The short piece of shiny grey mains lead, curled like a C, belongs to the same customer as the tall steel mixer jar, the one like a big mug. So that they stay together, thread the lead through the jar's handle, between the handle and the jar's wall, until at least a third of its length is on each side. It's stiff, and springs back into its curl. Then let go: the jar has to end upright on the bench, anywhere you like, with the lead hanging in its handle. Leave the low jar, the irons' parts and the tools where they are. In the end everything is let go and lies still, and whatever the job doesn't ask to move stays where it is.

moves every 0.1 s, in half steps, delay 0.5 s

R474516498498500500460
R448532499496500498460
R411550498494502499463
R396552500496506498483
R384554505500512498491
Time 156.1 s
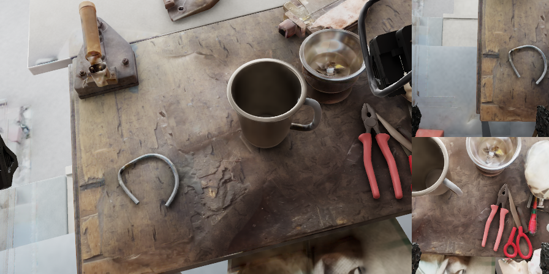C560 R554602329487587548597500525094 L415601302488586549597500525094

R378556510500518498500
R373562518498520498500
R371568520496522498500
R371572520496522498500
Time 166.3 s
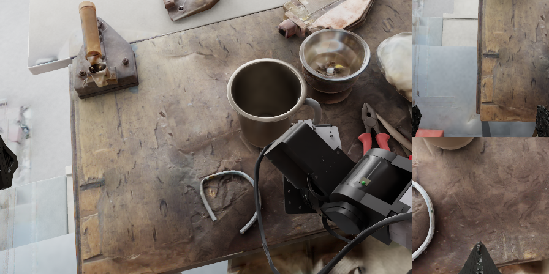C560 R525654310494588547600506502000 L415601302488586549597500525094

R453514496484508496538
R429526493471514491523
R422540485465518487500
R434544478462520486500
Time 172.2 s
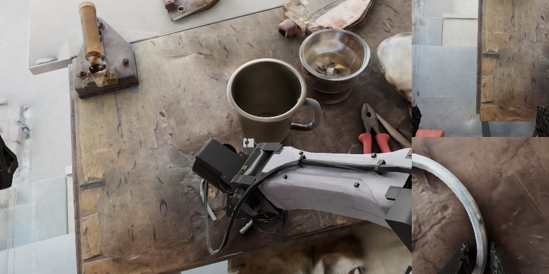C560 R505677310503597525599500489017 L415601302488587549597500526094

R510510501500502496495
R510510501500502496504
R512494495
R511480491
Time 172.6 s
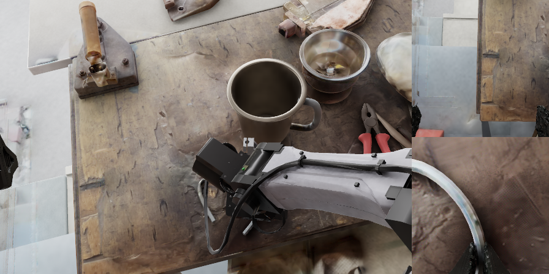C560 R505677311502597526599501489009 L415601302488587549597500526094

R518456482502504496500
R526434475504506498500
R550416475510514499500
R564408480516518502500
R593414485520524500500
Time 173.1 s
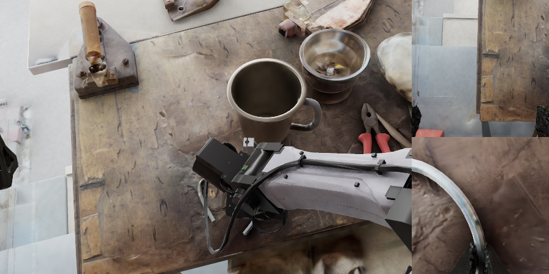C560 R505677311502597526599501489009 L415601302488587549597500526094

R614426491522530496500
R625432504524534494500
R628436514526534494500
R629438522526534494500
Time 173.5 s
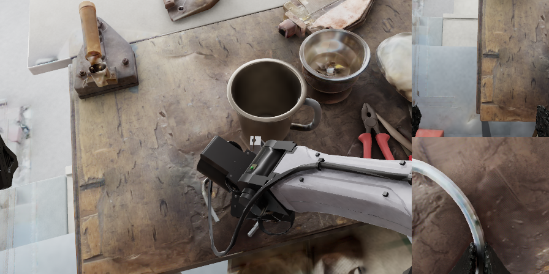C560 R508671308502596527599502486009 L415601302488587549597500526094

R629440528527532491500
R626444536527528489500
R621446543525524488500
R611452552525522486500
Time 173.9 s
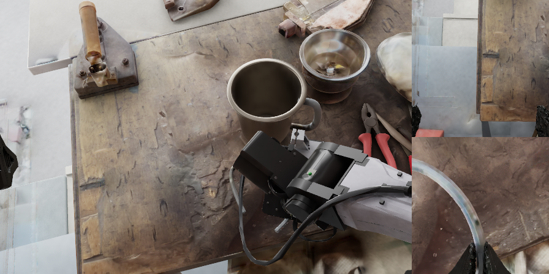C560 R522661307504594535596506474009 L415601302488587549597500526094

R602452561525520486500
R586454580529520487500
R576452597533522489500
R555456609535524489500
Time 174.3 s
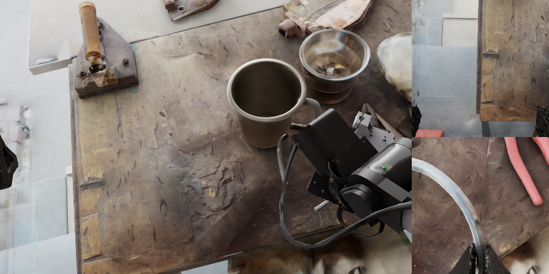C560 R541654312512589544589510455009 L415601302488587549597500526094

R537452617537526488500
R515446617539526488500
R503440618543528490500
R494442603543528492500
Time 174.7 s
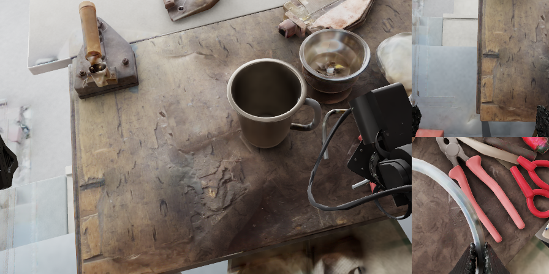C560 R557652319524586545581508442009 L415601302488587549597500526094

R486446586540526494500
R488444563534520497500
R495440549532516499500
R500440538528512499500
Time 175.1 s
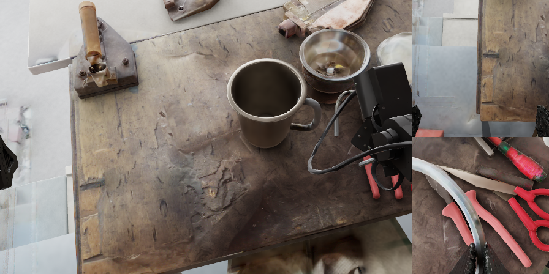C560 R563656330534583545575505434009 L415601302488587549597500526094

R499442534526508500500
R497444532524506500500
R497444532524506500500
R497452528520504500500
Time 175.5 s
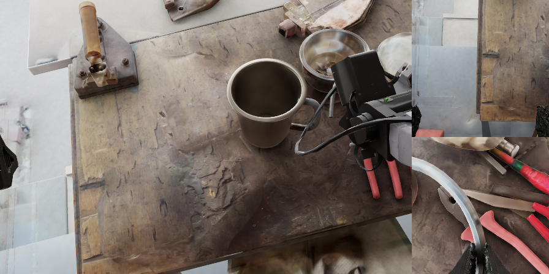C560 R561656338540579547570507429009 L415601302488587549597500526094

R498466518514502501500
R501480506508502499500
R500488502
R500494500
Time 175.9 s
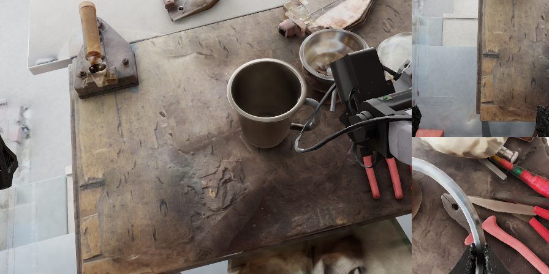C560 R561654340542577549568510427009 L415601302488587549597500526094

hold
hold
hold
hold
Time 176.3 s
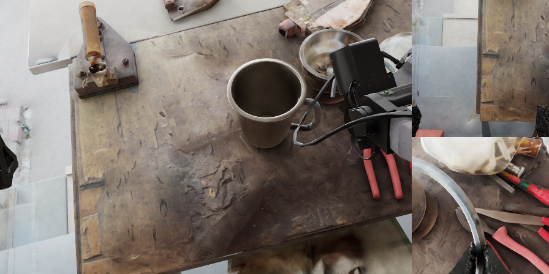C560 R561650343543573553566515427009 L415601302488587549597500526094

hold
R490504499500502502500
R482508498500504504500
R469514495500508504500
R465520493498512504500
R464530485494512501500
R468538479490512499500
